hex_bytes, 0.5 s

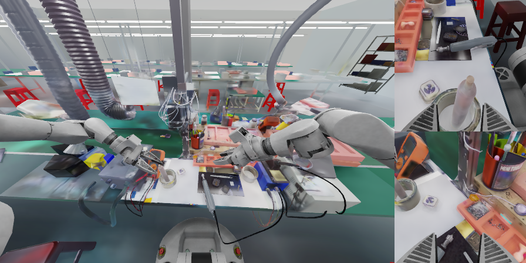R 112 434 353, -48 77 42, 66 -1 76, 52. L -214 517 358, 73 68 -13, -13 -4 -99, 54. Base. Camera 655, 1 61 80, 100 -1 0

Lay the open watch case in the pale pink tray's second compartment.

8008008008008008008DB8227EF6E38177FA7F08A4800800800
